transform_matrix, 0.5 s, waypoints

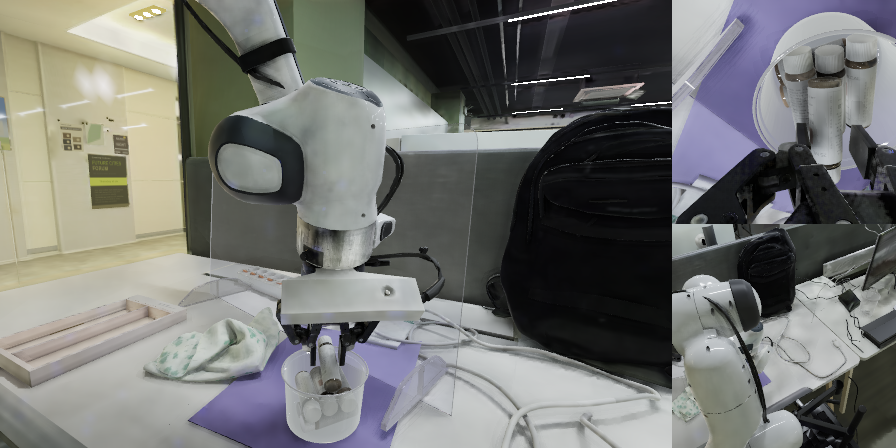R 458 -134 83, 25 18 -95, -55 84 1, 36. Camera 83 -337 327, 88 45 -14, 46 -89 1
matrix: -0.797 -0.549 0.252 0.458 -0.519 0.836 0.181 -0.134 -0.310 0.013 -0.951 0.083; gripper: 0.036

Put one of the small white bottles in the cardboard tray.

matrix: -0.800 -0.544 0.253 0.458 -0.518 0.839 0.164 -0.138 -0.301 0.000 -0.953 0.077
